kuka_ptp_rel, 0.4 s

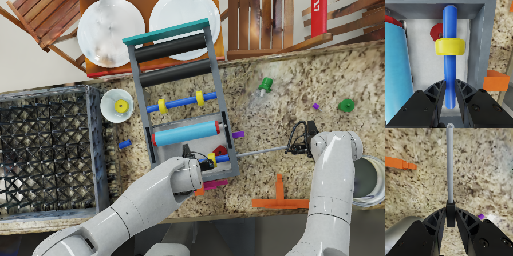R joints -135 54 80 -74 48 -26 50, 428 -477 94, 0 0 -100, 98 20 0, 16. L joints 134 107 -131 -88 -125 44 -24, 348 -89 98, 0 -1 -100, -98 -21 0, 22. Camera 476 -204 1101, 0 12 -99, 1 -99 -12

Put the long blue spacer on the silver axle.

R: PTP_REL {A1 2.49, A2 1.95, A3 0.13, A4 -6.18, A5 0.49, A6 3.96, A7 -1.81}
R: GRIP(0.0)
L: PTP_REL {A1 0.01, A2 0.04, A3 0.05, A4 0.02, A5 0.01, A6 0.06, A7 -0.07}
L: GRIP(0.0)
